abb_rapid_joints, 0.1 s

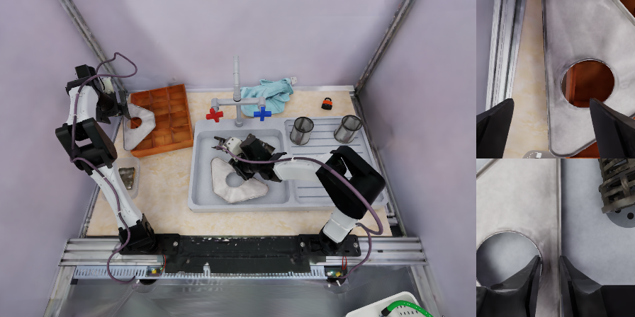R joints 46 98 48 4 -6 -8, 273 -4 42, 40 57 -72, 82 -57 1, 22. L joints 23 133 124 -55 4 7, 488 504 107, 42 11 -90, 25 -97 0, 79. Camera -128 -28 855, 49 3 -87, 1 -100 -3
T_ROB_R: MoveAbsJ [46.1,98.4,48.4,3.8,-5.7,-8.0], vmax, fine, tool0;
T_ROB_R: g_MoveTo 22.3;
T_ROB_L: MoveAbsJ [23.0,132.8,124.2,-55.1,4.0,7.3], vmax, fine, tool0;
T_ROB_L: g_MoveTo 79.0;

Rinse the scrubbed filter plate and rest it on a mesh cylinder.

T_ROB_R: MoveAbsJ [54.8,79.5,43.5,4.0,8.9,0.3], vmax, fine, tool0;
T_ROB_R: g_MoveTo 1.7;
T_ROB_L: MoveAbsJ [23.1,132.5,123.7,-54.6,4.0,7.3], vmax, fine, tool0;
T_ROB_L: g_MoveTo 79.7;
